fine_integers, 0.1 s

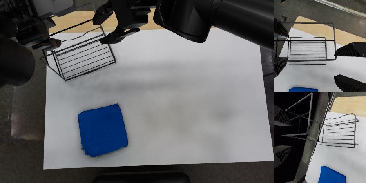R 505 88 317, -8 65 -76, -94 -30 -16, 41. L 502 214 316, 23 -13 -96, -94 -30 -18, 40. Camera 204 6 990, 20 -1 -98, -4 -100 0
50522,8828,31739,-20949,14292,6207,4064,50244,21402,31623,-24739,18379,-4197,3969

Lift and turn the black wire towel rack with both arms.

50362,9620,31098,-21102,14132,6245,4050,50868,21449,31005,-24704,18222,-4050,4030
